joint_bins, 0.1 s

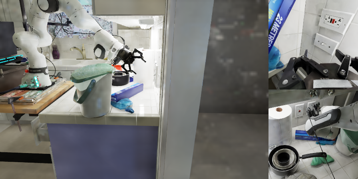R joints -26 34 17 -115 14 203 53, 756 -186 196, 78 -17 -60, 62 19 76, 84. Camera 754 -1189 396, -4 95 -32, 100 4 0

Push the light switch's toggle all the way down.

done
